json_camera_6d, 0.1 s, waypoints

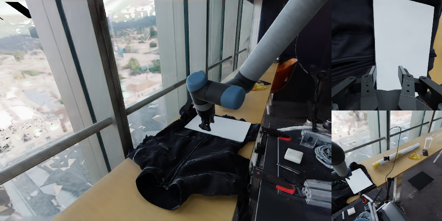R 212 67 778, 36 60 71, 46 -78 42, 40. Camera 474, -8 -91 -41
{"arm": {"position": [0.212, 0.067, 0.778], "rotation": [-0.809, -0.177, 0.560, 0.463, -0.780, 0.421], "gripper": 0.040}}

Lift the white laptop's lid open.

{"arm": {"position": [0.215, 0.083, 0.787], "rotation": [-0.809, -0.176, 0.561, 0.461, -0.781, 0.421], "gripper": 0.040}}
